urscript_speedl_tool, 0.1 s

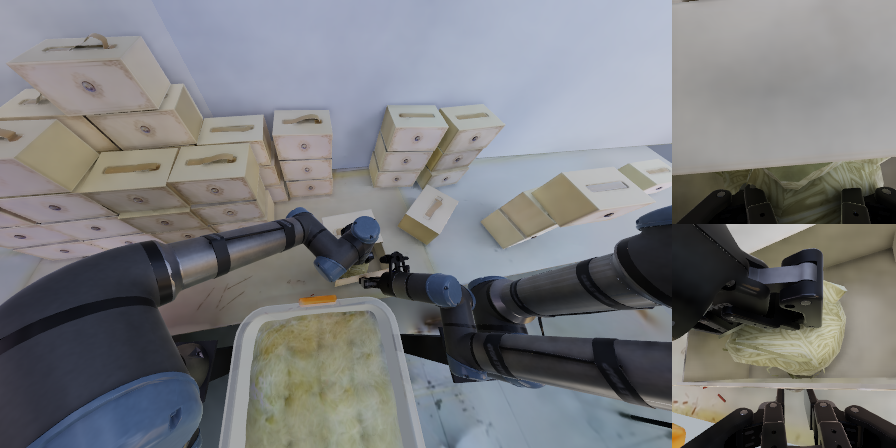R 135 718 165, -50 83 26, 87 46 19, 21. L 96 739 232, 0 100 0, 99 0 15, 50. Camera 785, 4 87 49, 100 -4 0

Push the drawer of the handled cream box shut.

speedl(in_tool([0.000, 0.000, 0.000, 0.00, 0.00, 0.00]), a=5) # right
rq_move(254) # right
speedl(in_tool([-0.001, 0.003, 0.011, 0.00, 0.00, 0.00]), a=5) # left
rq_move(225) # left
